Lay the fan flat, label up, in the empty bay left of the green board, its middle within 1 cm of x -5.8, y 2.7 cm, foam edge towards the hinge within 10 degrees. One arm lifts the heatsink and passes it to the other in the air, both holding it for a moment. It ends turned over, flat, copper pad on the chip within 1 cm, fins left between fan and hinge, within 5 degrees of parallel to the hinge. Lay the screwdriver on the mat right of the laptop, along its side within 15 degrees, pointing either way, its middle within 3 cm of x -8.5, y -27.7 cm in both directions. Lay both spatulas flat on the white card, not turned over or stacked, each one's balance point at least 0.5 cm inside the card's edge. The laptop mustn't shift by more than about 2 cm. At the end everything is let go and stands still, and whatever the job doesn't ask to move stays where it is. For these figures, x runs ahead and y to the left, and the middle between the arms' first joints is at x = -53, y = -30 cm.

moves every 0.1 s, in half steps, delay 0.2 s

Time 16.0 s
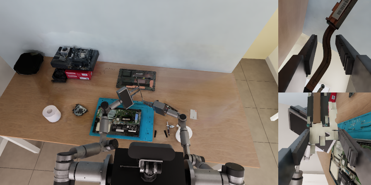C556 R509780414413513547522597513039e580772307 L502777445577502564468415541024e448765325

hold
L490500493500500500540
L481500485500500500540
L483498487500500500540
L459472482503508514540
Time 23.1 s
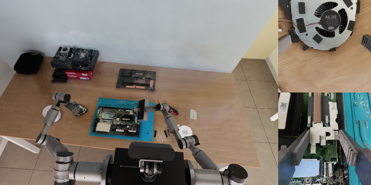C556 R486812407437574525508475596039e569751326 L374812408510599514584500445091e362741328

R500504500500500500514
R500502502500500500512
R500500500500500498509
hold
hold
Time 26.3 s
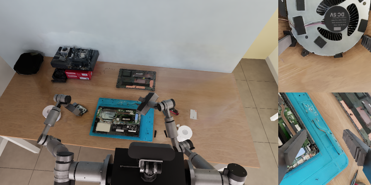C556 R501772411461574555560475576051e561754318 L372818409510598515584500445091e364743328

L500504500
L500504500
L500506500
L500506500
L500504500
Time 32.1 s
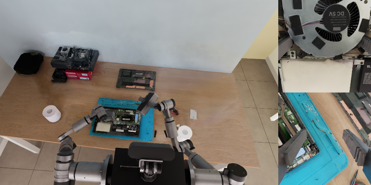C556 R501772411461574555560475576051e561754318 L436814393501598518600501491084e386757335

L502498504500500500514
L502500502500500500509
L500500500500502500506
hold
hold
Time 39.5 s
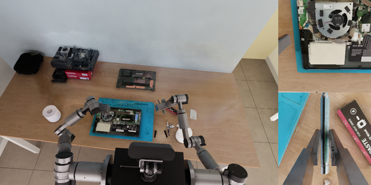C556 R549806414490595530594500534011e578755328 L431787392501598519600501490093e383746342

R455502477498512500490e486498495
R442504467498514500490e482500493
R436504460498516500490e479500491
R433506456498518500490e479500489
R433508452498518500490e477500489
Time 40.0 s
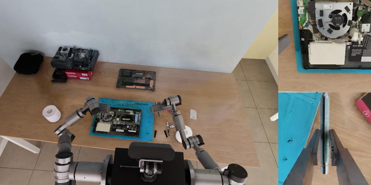C556 R538808407493596529598500522011e575755327 L431787392501598519600501490093e383746342

R435510450500518500490e479502489
R441512447502520500490e479502487
R447512449502518498490e479500489
R455510453502516498490e481498491
R463510456502516500490e485500491
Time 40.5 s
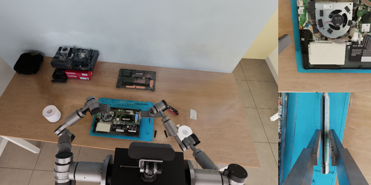C556 R521810394499596530600500502011e570755324 L431787392501598519600501490093e383746342

R472510466502514500490e488498493
R480508475502510498490e490498497
R487504485e494498498
R496500494e498500498
hold
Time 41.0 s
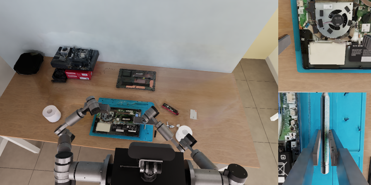C556 R513813384504595531599499490011e566755322 L431787392501598519600501490093e383746342

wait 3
R500506500
R502514500
R504516500
R502514500
R500514500
R500516500
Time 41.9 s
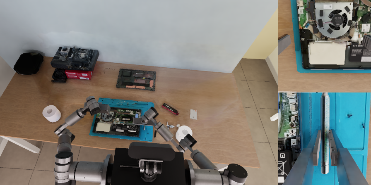C556 R513815384504595531599500490011e566756321 L431787392501598519600501490093e383746342

R500514500
R502510500
R500508500
R500506500
R500502500500500500514
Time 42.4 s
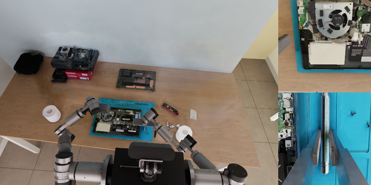C556 R513818384504595531600500490011e566757321 L431787392501598519600501490093e383746342

R500502500500500500512
R500502502500500500507
hold
hold
hold
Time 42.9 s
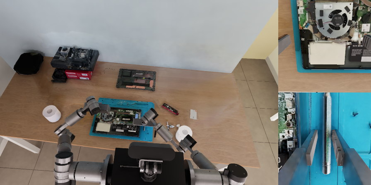C556 R512818384503595531600500490020e566757321 L431787392501598519600501490093e383746342

R502488500
R502474500
R510442491500512500508
R515414485500522500507e482484501
R510450491500512500500e486490497
R500490498
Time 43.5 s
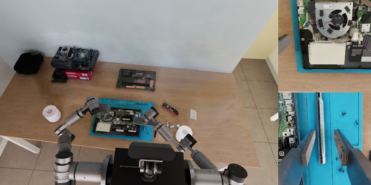C556 R514813383505595530599499486026e566756322 L431787392501598519600501490093e383746342

hold
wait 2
R508502494498502500500e506506498
R529512476492502502500e524524493
R552522457488500505500e543544483
R571526442486500503500e555554475
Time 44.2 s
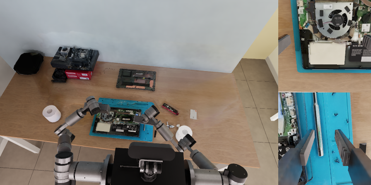C556 R517806381506595529598499480029e566756321 L431787392501598519600501490093e383746342

R576528433486500503500e556554471
R567524440488500501500e550544471
R544516459492500498500e531526480
R517506483e512510491
R504502498
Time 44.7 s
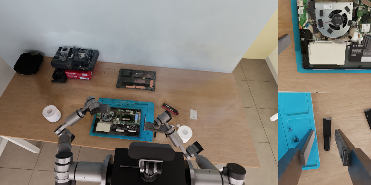C556 R534812366505598518598499480029e578767315 L431787392501598519600501490093e383746342

hold
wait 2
R500506500500500500495
R498514500500500502495
R498516502
R500516502
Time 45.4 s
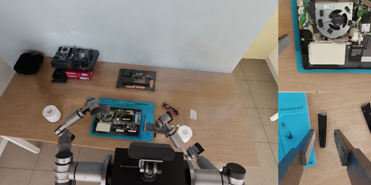C556 R534813365504598517598499480026e579769314 L431787392501598519600501490093e383746342

R500518502
R500518502
R500516500
R500518500
R500512500
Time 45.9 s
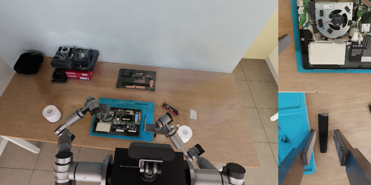C556 R534818365503598517598500480025e580770312 L431787392501598519600501490093e383746342

R500506500
R500504500
R500500500
hold
R500500500
R502498498
R502496498
hold
R500500500500500500477
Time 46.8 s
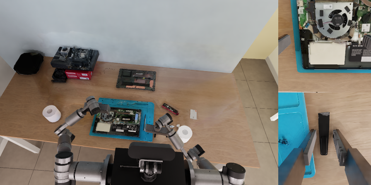C556 R534819365503598517598500480024e580771311 L431787392501598519600501490093e383746342

R500500500500500500477
R500500500500500500488
R500500502500500500489
R500500500500500500489
R500500500500500500489
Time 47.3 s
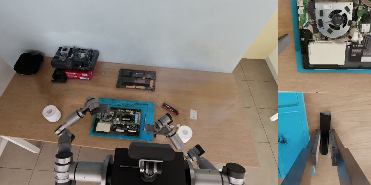C556 R534819365503598517598500480013e580770312 L431787392501598519600501490093e383746342

R500486500
R500472500
R510450507
R521434511
R523430515
R523430515
R523428515
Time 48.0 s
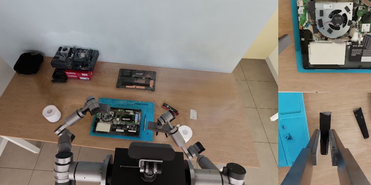C556 R537808366504599517598500480013e580767316 L431787392501598519600501490093e383746342

R523428515
R512460507
R502492502
hold
hold
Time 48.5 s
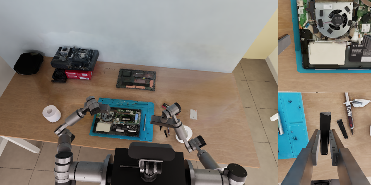C556 R542792369503598517598500480013e581761324 L431787392501598519600501490093e383746342

R513506511e508500504
R549524543498500498490e537500512
R599546582494498496490e570500524
R649558607494498496490e600496526
R687558613e620492523
R713552610e627486515
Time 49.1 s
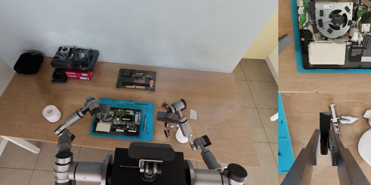C556 R557800381505599514598498483013e592761327 L431787392501598519600501490093e383746342

R720540593502504502490e621480507
R706526570504506504490e608478500
R667514546506506502490e584480495
R604504524e550486495
R539502508e518494499
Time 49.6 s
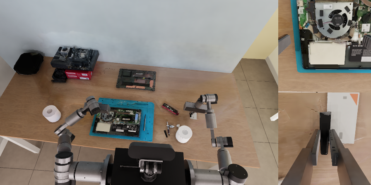C556 R612811405504599515598499481013e621757330 L431787392501598519600501490093e383746342

R506500502
hold
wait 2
R498508498
R496516496
R496516496
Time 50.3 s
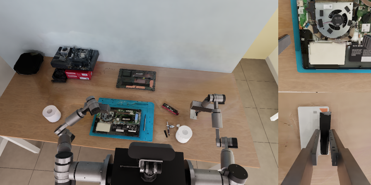C556 R621811408504599517598499480013e627755329 L431787392501598519600501490093e383746342

R496518496500498500490
R498518498
R498516498
R500512500
R500510500
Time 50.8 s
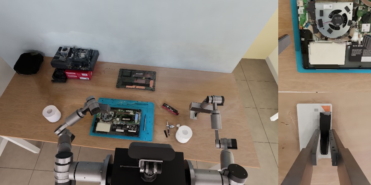C556 R620816407504598517598499480013e626757328 L431787392501598519600501490093e383746342

R500508500
R500506500
R500502500500500500514
R500500500500500500507e490504499
Re490504499
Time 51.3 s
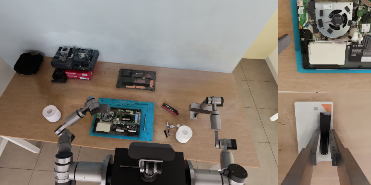C556 R620818407504598517598499480015e626758327 L431787392501598519600501490093e383746342

hold
hold
hold
hold
R500486500
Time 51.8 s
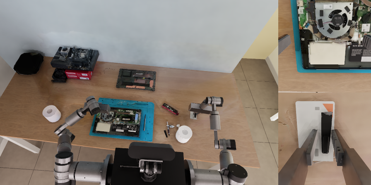C556 R619818407504598517598499481020e625758327 L431787392501598519600501490093e383746342

R500472500
R487442491500488500500
R473416482500476500500
R469408482500472500500
R471408482500472500500
R471408482500472500500
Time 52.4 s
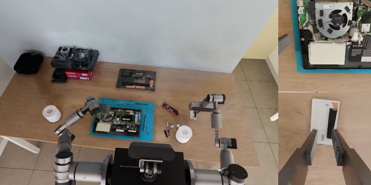C556 R615804404502599516600499493020e625755329 L431787392501598519600501490093e383746342

R469408480500472500500
R469408480502474500509e484470527
R471408482502474500509e478466529
R483448491500486500500
R496488498
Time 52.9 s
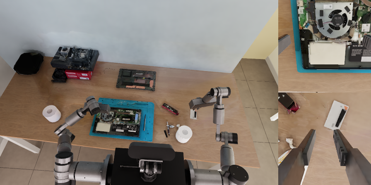C556 R607779398497599516598500520027e625748335 L431787392501598519600501490093e383746342

hold
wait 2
R494506500e494506498
R474524500502496498500e476520493
R450546495502492498500e451540485
R427564488502492496500e428554474
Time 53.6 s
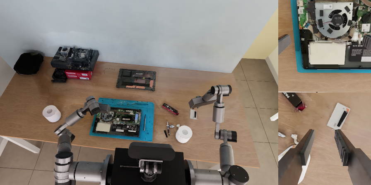C556 R604776398497599517597499524029e621747337 L431787392501598519600501490093e383746342

R407574479504492496500e411564459
R396578466504492500500e396570442
R391578454504494502500e385568427
R392572442e383558413
R402562430500500504500e382544405
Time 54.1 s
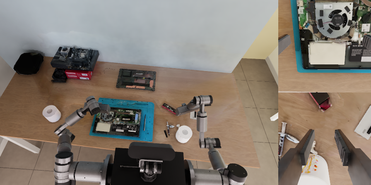C556 R582794393498598520595495530029e600761326 L431787392501598519600501490093e383746342

R415552423498502504500e388530398
R431544420496506504500e398514402
R445534423494508504500e411500411
R462526432492508502500e428492426
R475518447494506500500e447488445
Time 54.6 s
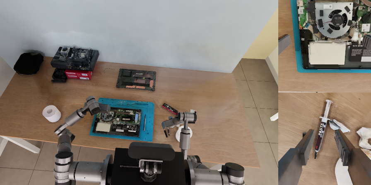C556 R560808374496598520596498528029e571770303 L431787392501598519600501490093e383746342

R488510469496504500500e470492468
R495504486e489496489
hold
hold
hold
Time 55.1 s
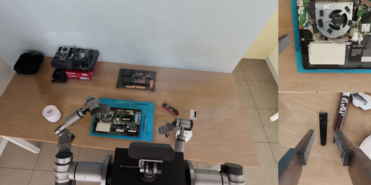C556 R555811365496599517597500524029e560769292 L431787392501598519600501490093e383746342

hold
R498508500500500500495
R496516498500500500495
R496516496
R498516496
R496518498e518512497
R496518498e520514497
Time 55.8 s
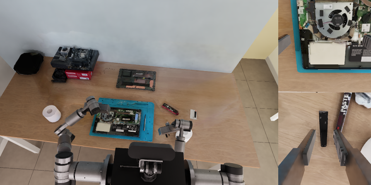C556 R555814364496599517597499524025e561769290 L431787392501598519600501490093e383746342

R500518498
R500518500
R500512500
R500506498
hold
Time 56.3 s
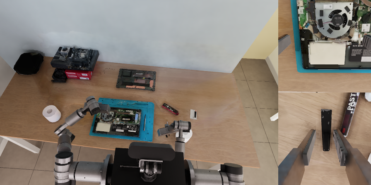C556 R554819364496598517597499524025e563771289 L431787392501598519600501490093e383746342

R500504500
R500504500e512506503
R500504500e512506503
R502504502
R500500500
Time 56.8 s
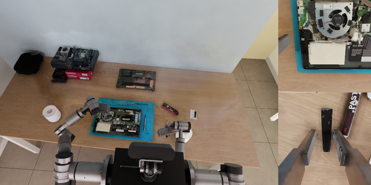C556 R554819364496598517597499524024e564772288 L431787392501598519600501490093e383746342

hold
R502500500
R502498498
R500496498
hold
R500500500500500500477
R500500500500500500477
R500500500500500500488
R500500500500500500490
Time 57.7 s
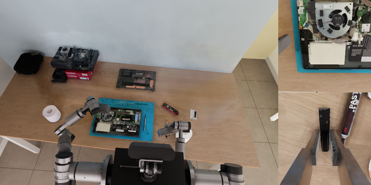C556 R554819364496598517597500524012e565772289 L431787392501598519600501490093e383746342

R500500500500500500490
R500500500500500500490
R500486500
R500472500
R510452507500516500490
R523434515500532500490
R525428519500536500490
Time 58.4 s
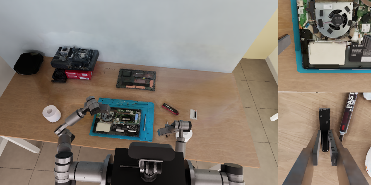C556 R554815364497599516598500522012e564771291 L431787392501598519600501490093e383746342

R523428521500538500490
R523428519502538500490
R523428519502536500490e507476558
R513460511500518500490e512488539
R504490504
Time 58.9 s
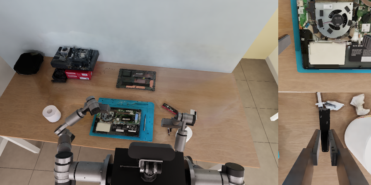C556 R561796368503599517599499486012e560765302 L431787392501598519600501490093e383746342

hold
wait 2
R505504510e508502506
R520514535502496496490e529508520
R540526564506490492490e556512537
R561536583505488490490e581514549
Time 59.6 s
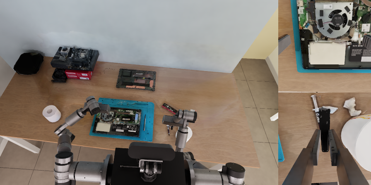C556 R563794371504599517598499483012e564763308 L431787392501598519600501490093e383746342

R582544593502490492490e602508560
R602548594500494494490e616498561
R617546587498500498490e624490557
R625540575496506504490e623480549
R626530561498510506490e616474537
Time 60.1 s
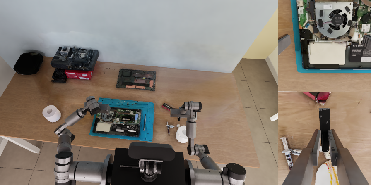C556 R583805394509598519599493491012e588765321 L431787392501598519600501490093e383746342

R615520545498514508490e600474526
R592512529498514508490e575476518
R555504517500508506490e545484507
R520500507e516494503
R504500502
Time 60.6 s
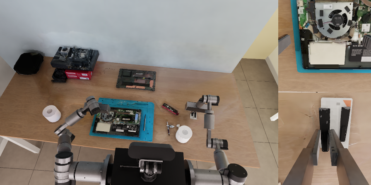C556 R612812406504599516598499482011e614759329 L431787392501598519600501490093e383746342

hold
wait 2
R498508500
R496514500
R496516500
R496518500500502500490
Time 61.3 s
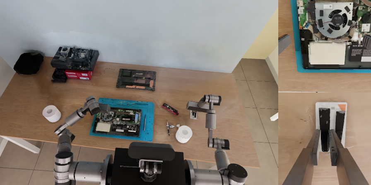C556 R613812407504598517598500481011e615759329 L431787392501598519600501490093e383746342

R498518500
R500516500
R500512500
R500510498
R500508500
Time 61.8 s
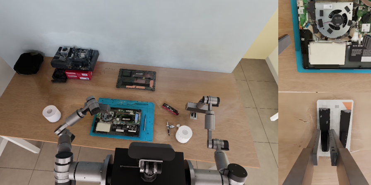C556 R612816408503598517598500481011e615760328 L431787392501598519600501490093e383746342

R500506500
R500502500500500500514
R500500500500500500508
hold
hold
